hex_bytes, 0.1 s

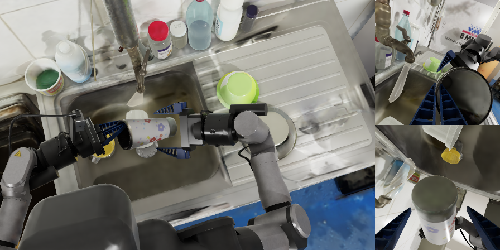R -82 1145 316, -90 41 11, 7 39 -92, 98. L -180 1114 327, 89 2 46, 44 -38 -82, 5. Camera 1433, 0 96 28, 100 0 0

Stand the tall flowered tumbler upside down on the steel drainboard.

8058038248008008000ED800801804800800800FFF
